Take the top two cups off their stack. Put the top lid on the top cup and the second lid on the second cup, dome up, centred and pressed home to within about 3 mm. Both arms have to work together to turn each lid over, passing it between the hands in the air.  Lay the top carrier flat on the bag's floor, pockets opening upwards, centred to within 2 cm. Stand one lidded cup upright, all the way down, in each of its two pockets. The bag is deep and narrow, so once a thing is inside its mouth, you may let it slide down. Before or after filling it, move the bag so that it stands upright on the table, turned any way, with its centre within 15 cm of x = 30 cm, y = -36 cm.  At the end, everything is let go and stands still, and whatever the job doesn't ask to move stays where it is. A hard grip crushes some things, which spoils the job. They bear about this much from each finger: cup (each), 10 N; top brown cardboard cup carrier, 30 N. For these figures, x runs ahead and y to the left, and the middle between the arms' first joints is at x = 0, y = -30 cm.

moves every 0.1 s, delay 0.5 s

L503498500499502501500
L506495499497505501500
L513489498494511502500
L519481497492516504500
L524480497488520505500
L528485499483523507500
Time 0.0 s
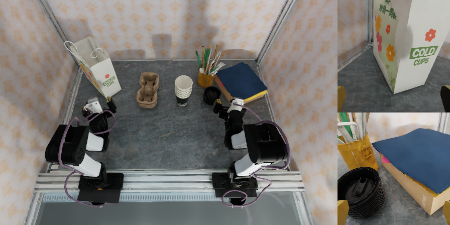C560 R572717387511523597598515486093 L409708389472509596595487529093

L530491497480525508500
L531496494478526508500
L532498492477526508500
L533495490479527508500
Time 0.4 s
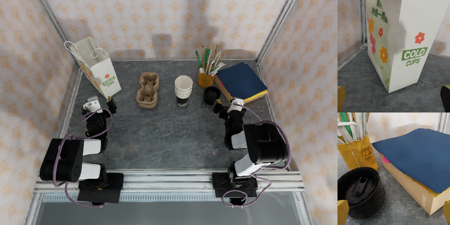C560 R572717387511523597598515486093 L412702387480510597597488521093

L539493491482525507500
L545493492484524506500
L536496493489518505500
L539499497491515504500
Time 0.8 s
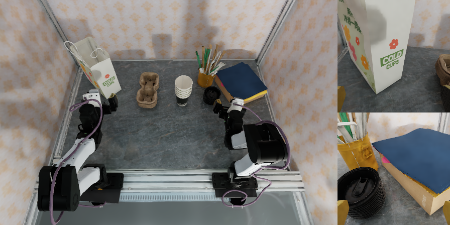C560 R572717387511523597598515486093 L420694388500522598600495501093

L540502499492512504500
L546497503494511504500
L531492505498507503500
L526490507499503503500
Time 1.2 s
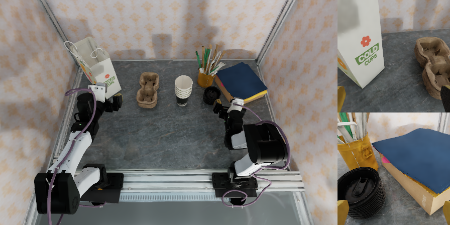C560 R572717387511523597598515486093 L430691387519537591598499480093

L528491509498502503500
L538489511498504503500
L529489509499503502500
L527490509499501502500
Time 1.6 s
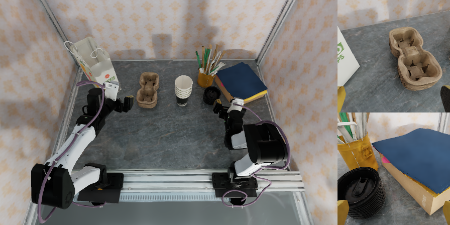C560 R572717387511523597598515486093 L446693386533546583593498464093

L530491509498502502500
L538490511498503502500
L529491509498502501500
L528491509498502501500
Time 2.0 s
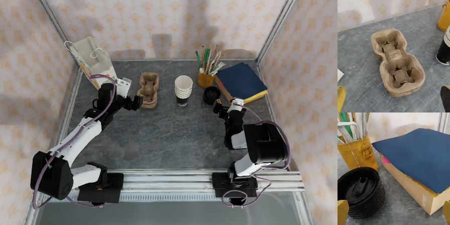C560 R572717387511523597598515486093 L457692388538549578590500457093

L531492509498502502500
L539491511497503502500
L532493508498503502500
L529494508497503502500
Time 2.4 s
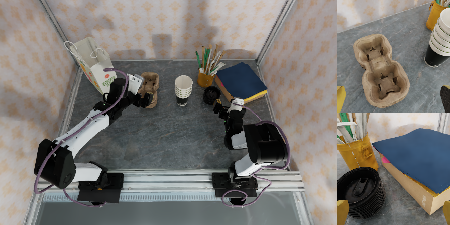C560 R572717387511523597598515485093 L469691390542552575587501451093

L531495508497503502500
L539494510497504502500
L532495506497503502500
L528496506497503502500
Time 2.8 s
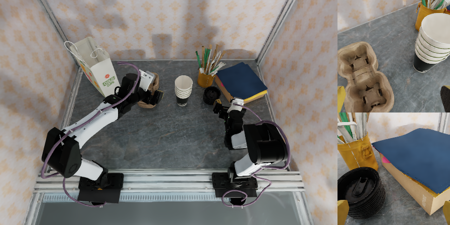C560 R572717387511523597598515485093 L481690393546554570584500445093

L524496506497502502500
L525496507497502502500
L524498503497502502500
L519500502497502502500
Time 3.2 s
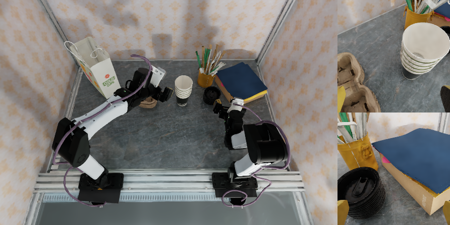C560 R572717387511523597598515486093 L493689395550556566580500440093

L513500502498501502500
L511499502
L511499502498501501500
L511498502
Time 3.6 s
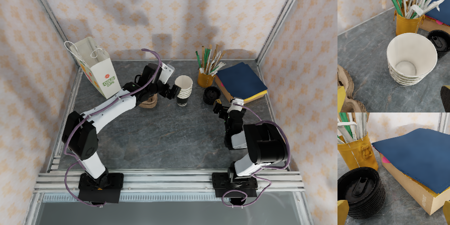C560 R572717387511523597598515486093 L501688398552558563577500437093

L511498503
L511499501498501501500
L511499501
L508499501
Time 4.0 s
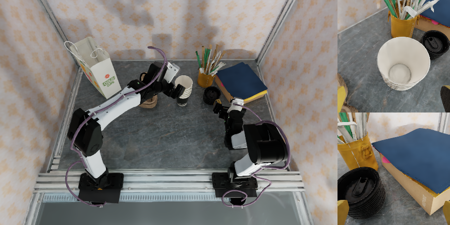C560 R572717387511523597598515486093 L505688398552560561576500435093

L505499500
L503499500
L504499500
L504498500
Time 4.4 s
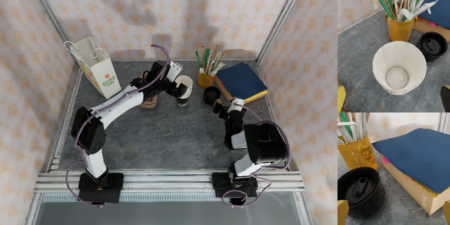C560 R572717387511523597598515486093 L508688399553561560575500434093

L504498500
L503499500
hold
hold
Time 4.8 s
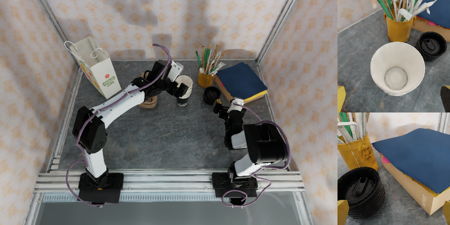C560 R572717387511523597598515486093 L509688399553561559575500434093

hold
hold
hold
hold
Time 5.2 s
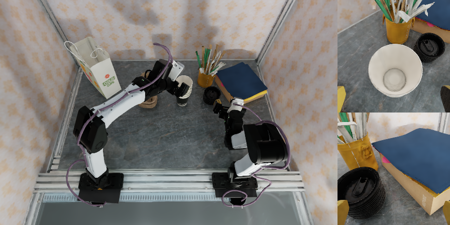C560 R572717387511523597598515486093 L510687399553561559575499434093

L501503501
L501507502
L503516504499500501500
L505524506
L508528509499500502500
L509525510
L507516509
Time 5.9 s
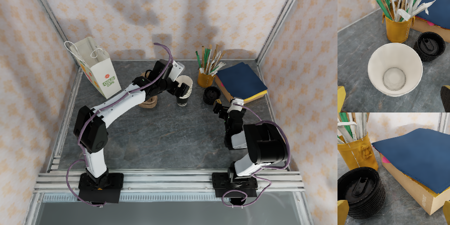C560 R572717387511523597598515485093 L510688399553562558575499434093

L508505511503500498500
L509498512504500498500
L510496513504500498500
L510495513504500497500
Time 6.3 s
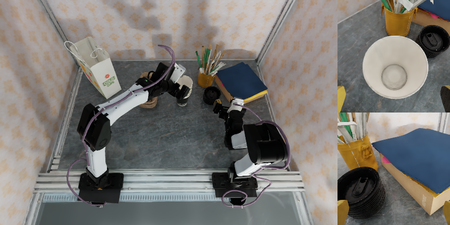C560 R572717387511523597598515485093 L511695400551566556575499434093

L509494512504500498500
L509494512503500498500
L507494510503500498500
L505496507
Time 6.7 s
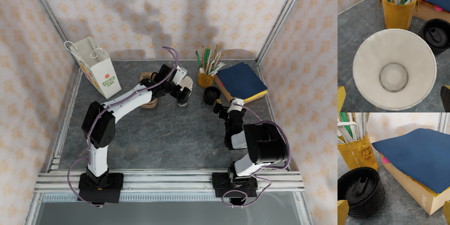C560 R572717387511523597598515486093 L513700401550567555575499434093

L503499506
L503499505
L502500504
L501500503
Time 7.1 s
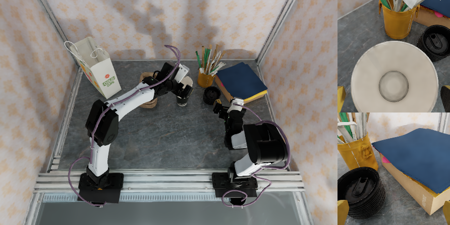C560 R572717387511523597598515486093 L515699404551566556575499433093

L501499503
L501499503
L501499503
L500499502
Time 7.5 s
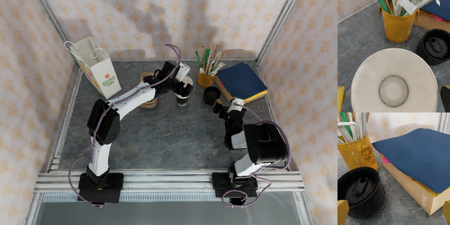C560 R572717387511523597598515486093 L516699405551565556575499433093

L500499502
L500498502
L500498502
L500499502
L500498502
L500498502
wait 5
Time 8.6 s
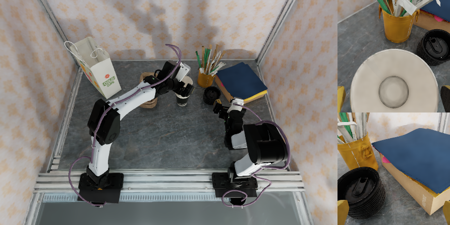C560 R572717387511523597598515486093 L516699406551565556575499433093

hold
L500500499
L500499499
L500498500500500500495
